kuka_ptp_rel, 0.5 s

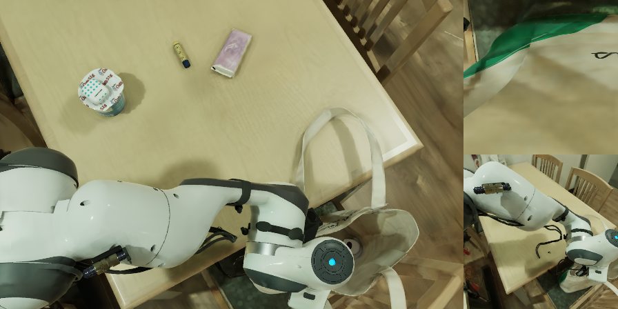R joints -23 77 -11 -57 18 132 52, 656 -364 -73, 1 4 -100, 100 3 2, 31. Camera 486 -347 1032, 14 25 -96, 88 -47 0

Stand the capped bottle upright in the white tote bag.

PTP_REL {A1 0.05, A2 0.00, A3 0.00, A4 -0.01, A5 0.00, A6 0.00, A7 0.00}
GRIP(64.8)
